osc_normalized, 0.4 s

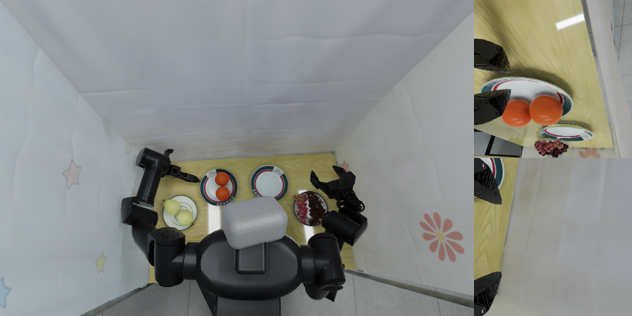R 380 -340 244, 80 21 -57, 26 -97 1, 92. L 347 242 44, -17 -79 -59, -12 -58 81, 23. Camera 57 45 1373, 30 0 -95, 3 -100 1

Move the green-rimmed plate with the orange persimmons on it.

[0.000, 0.000, 0.000, 0.000, 0.000, 0.000, -1.00, -0.015, -0.103, -0.086, 0.002, 0.000, 0.000, 0.52]
